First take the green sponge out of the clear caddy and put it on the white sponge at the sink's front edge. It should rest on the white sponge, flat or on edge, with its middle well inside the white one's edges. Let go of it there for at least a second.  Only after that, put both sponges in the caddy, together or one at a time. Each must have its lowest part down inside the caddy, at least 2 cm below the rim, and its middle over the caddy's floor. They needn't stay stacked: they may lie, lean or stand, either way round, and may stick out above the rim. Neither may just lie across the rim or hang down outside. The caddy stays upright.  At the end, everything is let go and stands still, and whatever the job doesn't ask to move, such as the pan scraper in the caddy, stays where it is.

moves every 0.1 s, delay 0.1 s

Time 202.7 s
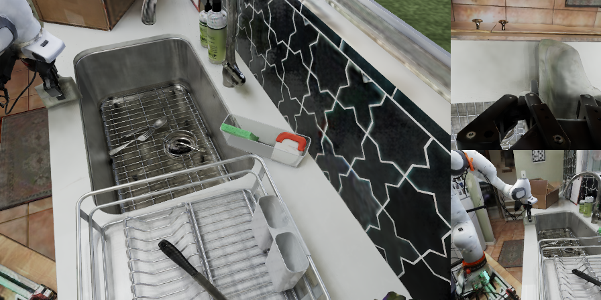C550 R379660441499599517464484592038e331546334

R498494493
R498494493
R498494494
R499496495
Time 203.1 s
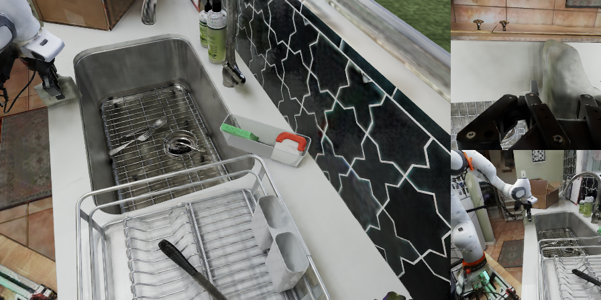C550 R379659441499599517464484592038e331546333

R499498496
R499501497
R500503497
R500504498
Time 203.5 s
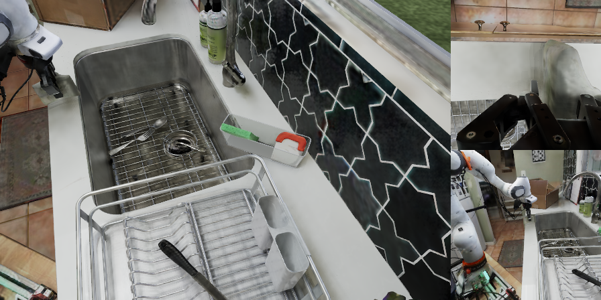C550 R379658440499599517464484592038e330545332

R500502499
hold
hold
hold
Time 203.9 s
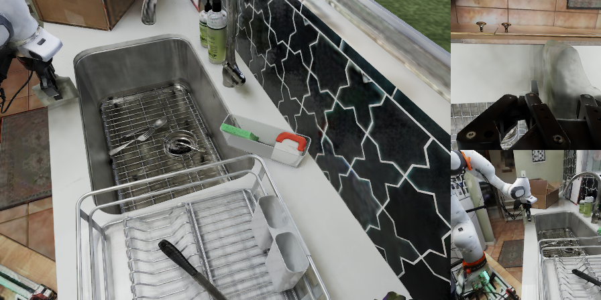C550 R378658439498599516464484592038e330545332

R501502505
R500503509
R498505514501500500495
R496506518501500500495
R494509522500500500492
R493511524
R495513525500501501493
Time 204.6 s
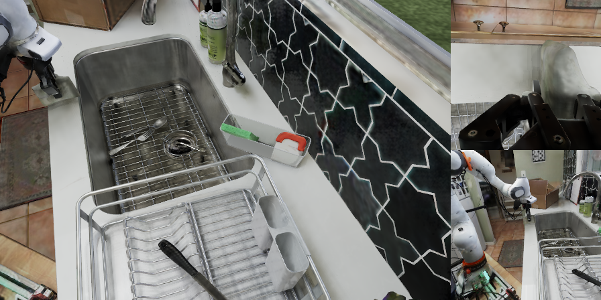C550 R377659441499599517463484592031e330545333

R497514525
R499512521
R499512519
R499512518
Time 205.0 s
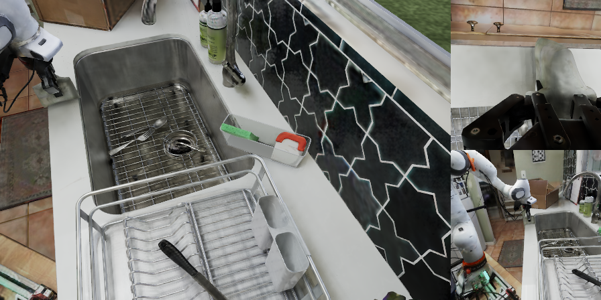C550 R376661444498598517463483591026e332546335

R499511517
R499512516
R500513514
R500514513
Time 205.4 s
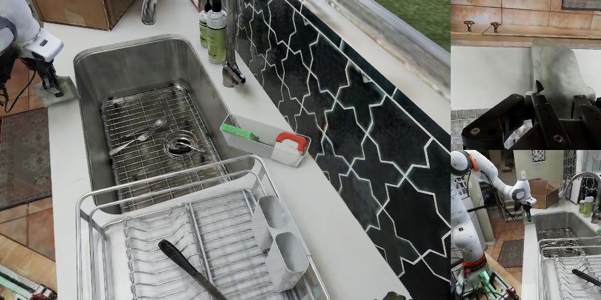C550 R376662446498598518463483591026e333546337

R500514512
R501514511
R501514510
R501513509
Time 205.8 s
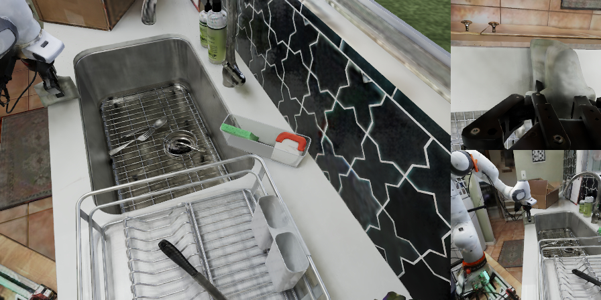C550 R375664446498598518463482591026e334546338

R501511509
R501510509
R501510508
R501510508
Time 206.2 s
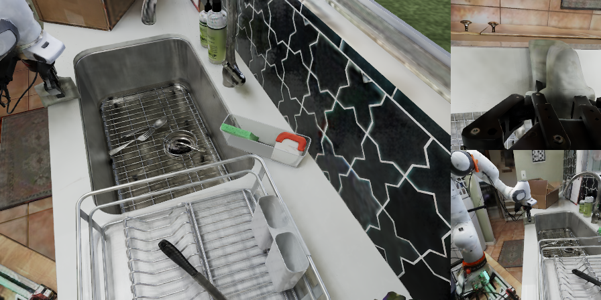C550 R375664447498598518463482591026e334546338

R501509508
R501507506
R501507505
R501507504
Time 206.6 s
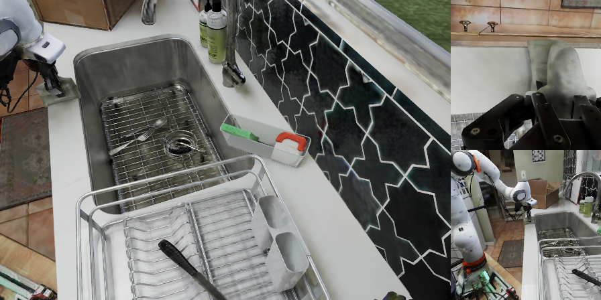C550 R375665448498598518464483592026e335547339

R501507504
R501507504501500500500
R501508504503500501500
R501508504506500503500
R500508503510500504500
R500507500512500505500
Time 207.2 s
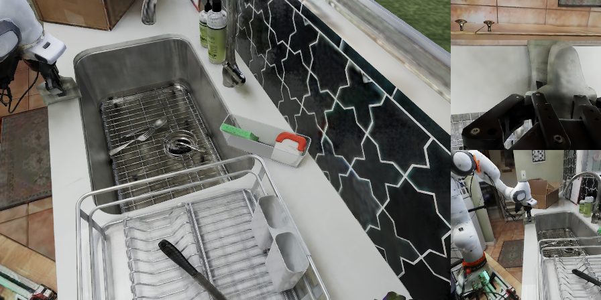C550 R376665449497598521465479591026e335547339

R500507497512499505500
R500507494512499504500
R499507493512499504500
R499507492509499502500
